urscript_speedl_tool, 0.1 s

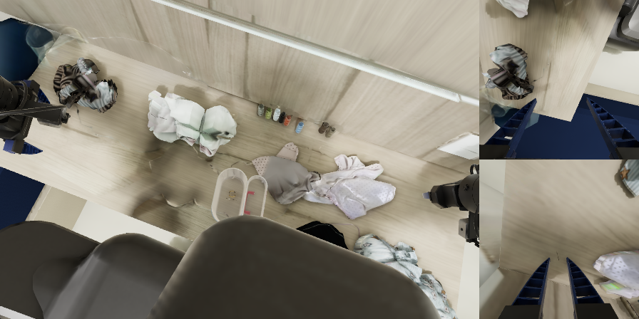R 520 879 139, -2 99 13, -99 0 -15, 33. L -474 738 274, 0 100 -1, -9 -1 -100, 101. Camera 906, 0 97 26, 100 0 0

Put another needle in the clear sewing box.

speedl(in_tool([0.008, -0.003, 0.031, -0.03, 0.07, -0.11]), a=5) # right
rq_move(176) # right
speedl(in_tool([0.000, 0.000, 0.000, 0.00, 0.00, 0.00]), a=5) # left
rq_move(1) # left
